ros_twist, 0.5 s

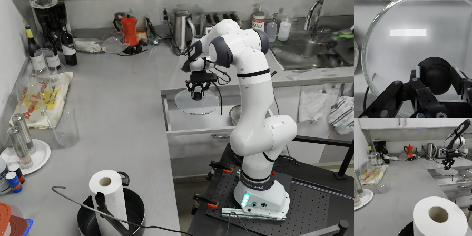R 422 -478 69, 0 1 -100, 86 50 1, 46. Camera -77 952 1165, 31 -71 -64, -92 -40 0

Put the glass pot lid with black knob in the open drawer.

twist: {linear: {x: 0.000, y: 0.001, z: -0.144}, angular: {x: 0.00, y: 0.00, z: 0.00}}
gripper: {position: 0.006}
